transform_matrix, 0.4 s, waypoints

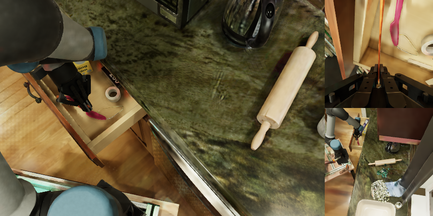R 205 261 -46, -18 -60 -78, 96 7 -28, 3. Camera 82 -119 798, 28 21 -94, 60 -80 0
matrix: -0.217 0.959 -0.182 0.205 0.796 0.066 -0.601 0.261 -0.564 -0.275 -0.778 -0.046; gripper: 0.003

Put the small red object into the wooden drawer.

matrix: -0.239 0.952 -0.193 0.208 0.808 0.085 -0.584 0.259 -0.539 -0.295 -0.789 -0.050; gripper: 0.000
